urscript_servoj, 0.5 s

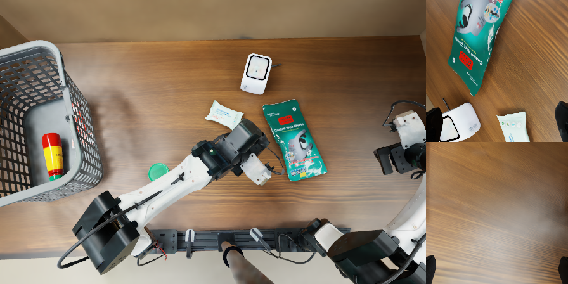R joints -49 76 72 -61 -15 -67, 235 -453 234, 47 -14 -87, 29 -90 31, 103. L joints -50 91 63 -25 5 87, 256 -85 160, 31 -54 -78, -53 58 -61, 89. Camera 37 37 912, 31 0 -95, -1 -100 0
servoj([-0.8577, 1.3219, 1.2593, -1.0654, -0.2666, -1.1720]) # right
rq_move(0) # right
servoj([-0.8813, 1.5938, 1.1062, -0.4301, 0.0945, 1.5233]) # left
rq_move(34) # left

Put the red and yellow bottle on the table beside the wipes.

servoj([-0.7966, 1.4131, 1.1209, -0.6871, -0.0259, 1.2931]) # left
rq_move(31) # left
